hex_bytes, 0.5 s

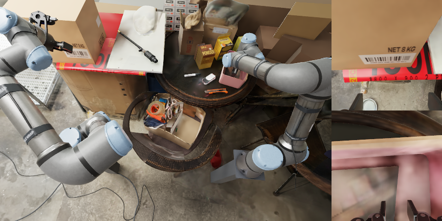R 507 1032 805, 4 100 -7, -39 -4 -92, 34. L -474 643 630, 3 88 48, 100 2 -9, 88. Camera 1081, 2 90 44, 100 -2 0

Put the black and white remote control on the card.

6059443EB8557DF381355800800800800800800000
